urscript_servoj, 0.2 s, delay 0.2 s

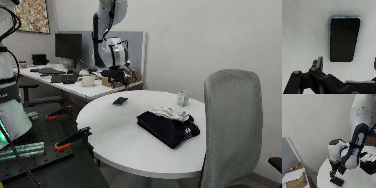R joints -10 45 30 -116 -64 165 35, 561 274 105, 22 17 -96, -58 82 1, 84. Camera 85 -523 399, 61 72 -33, 78 -63 6
servoj([-0.1778, 0.7914, 0.5156, -2.0281, -1.1162, 2.8885, 0.6097])
rq_move(0)

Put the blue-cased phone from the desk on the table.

servoj([-0.1961, 0.7538, 0.5369, -2.0639, -1.1016, 2.8711, 0.5943])
